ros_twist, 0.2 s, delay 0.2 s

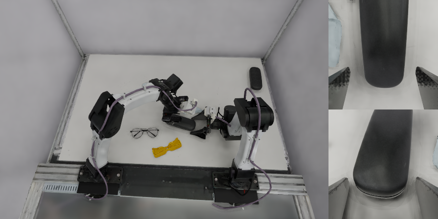R 265 -124 20, 11 99 -12, 99 -11 -1, 81. L 288 -29 73, -12 -49 -86, -96 28 -3, 82. Camera -182 -12 960, 49 4 -87, 5 -100 -2

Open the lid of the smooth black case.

right_twist: {linear: {x: 0.003, y: -0.001, z: 0.000}, angular: {x: 0.00, y: 0.00, z: 0.00}}
right_gripper: {position: 0.082}
left_twist: {linear: {x: 0.000, y: 0.000, z: 0.000}, angular: {x: 0.00, y: 0.00, z: 0.00}}
left_gripper: {position: 0.082}
